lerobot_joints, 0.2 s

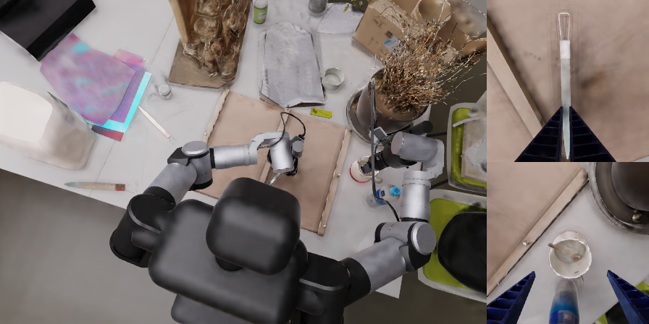R joints -56 -55 32 -61 -70 84 -126, 476 -366 144, 14 13 -98, 70 -71 0, 102. L joints -60 9 -55 -69 42 80 46, 372 -62 44, 14 -13 -98, -34 -94 7, 11. Camera 15 -22 1318, 25 8 -96, 33 -94 0
{"right_j1.pos": -55.8, "right_j2.pos": -55.0, "right_j3.pos": 32.4, "right_j4.pos": -60.5, "right_j5.pos": -70.2, "right_j6.pos": 83.6, "right_j7.pos": -125.9, "right_grip.pos": 99, "left_j1.pos": -59.9, "left_j2.pos": 9.5, "left_j3.pos": -55.1, "left_j4.pos": -69.1, "left_j5.pos": 42.4, "left_j6.pos": 80.2, "left_j7.pos": 45.9, "left_grip.pos": 10}

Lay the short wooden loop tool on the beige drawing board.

{"right_j1.pos": -55.8, "right_j2.pos": -55.0, "right_j3.pos": 32.4, "right_j4.pos": -60.5, "right_j5.pos": -70.2, "right_j6.pos": 83.6, "right_j7.pos": -125.9, "right_grip.pos": 100, "left_j1.pos": -60.2, "left_j2.pos": 6.8, "left_j3.pos": -56.4, "left_j4.pos": -62.6, "left_j5.pos": 42.1, "left_j6.pos": 76.4, "left_j7.pos": 47.4, "left_grip.pos": 0}
